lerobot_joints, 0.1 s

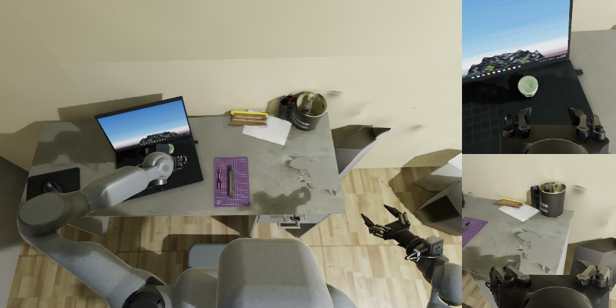R joints 41 -56 -65 123 55 -34 -52, 288 -462 233, 75 29 -60, 35 -94 -2, 89. L joints 133 35 -81 -106 -132 19 -44, 548 259 80, 52 0 -86, 0 -100 0, 63. Camera 47 17 1242, 41 1 -91, 1 -100 -1
{"right_j1.pos": 41.2, "right_j2.pos": -55.7, "right_j3.pos": -64.8, "right_j4.pos": 123.1, "right_j5.pos": 55.3, "right_j6.pos": -33.8, "right_j7.pos": -51.7, "right_grip.pos": 100, "left_j1.pos": 133.5, "left_j2.pos": 34.8, "left_j3.pos": -80.6, "left_j4.pos": -106.0, "left_j5.pos": -132.4, "left_j6.pos": 18.6, "left_j7.pos": -44.5, "left_grip.pos": 70}

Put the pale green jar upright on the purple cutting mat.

{"right_j1.pos": 41.2, "right_j2.pos": -55.7, "right_j3.pos": -64.8, "right_j4.pos": 123.1, "right_j5.pos": 55.3, "right_j6.pos": -33.8, "right_j7.pos": -51.7, "right_grip.pos": 100, "left_j1.pos": 133.1, "left_j2.pos": 33.7, "left_j3.pos": -80.2, "left_j4.pos": -103.9, "left_j5.pos": -131.0, "left_j6.pos": 20.8, "left_j7.pos": -41.9, "left_grip.pos": 71}
